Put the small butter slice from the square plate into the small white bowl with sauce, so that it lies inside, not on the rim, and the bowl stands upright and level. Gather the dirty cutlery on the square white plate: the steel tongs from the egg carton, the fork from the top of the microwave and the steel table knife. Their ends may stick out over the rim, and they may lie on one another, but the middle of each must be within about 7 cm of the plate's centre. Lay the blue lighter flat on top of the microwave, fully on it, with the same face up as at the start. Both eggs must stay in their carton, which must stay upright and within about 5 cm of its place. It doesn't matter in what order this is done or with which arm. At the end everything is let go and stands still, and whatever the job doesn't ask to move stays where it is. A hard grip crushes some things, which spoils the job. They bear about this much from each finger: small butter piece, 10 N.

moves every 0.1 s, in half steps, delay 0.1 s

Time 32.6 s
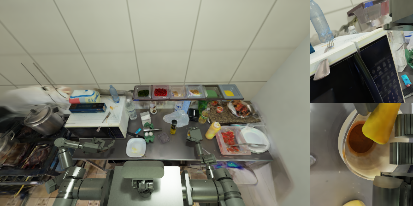C550 R588790390502598521454520413023e595759261 L382746363500536593600501500129e342741291

R516502507
R514502508502504499500
R514502508
R508502503500502500500
R508502503499502498500
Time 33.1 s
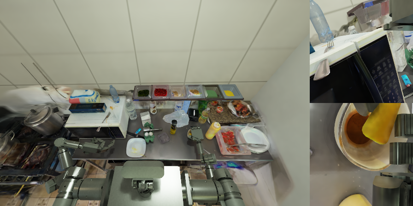C550 R592791392503598522451520415023e593759263 L382746363500536593600501500129e342741291

R508502505500504500500
R508502505
R508502503
R508500503499502498500
R508500503
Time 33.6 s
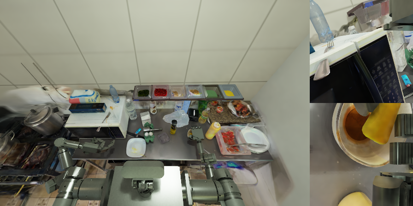C550 R594791393503598521449520416023e593759264 L382746363500536593600501500129e342741291

R505500502500502500500
R505502502
R505502502
R505500502500502500500
R505500502
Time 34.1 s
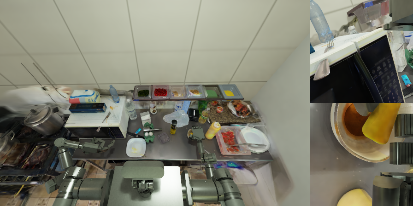C550 R596791394504598521448520417023e592759265 L382746363500536593600501500129e342741291

R503500503
R503502503
R505502502500502500500
R505500502e487500501
R503500501
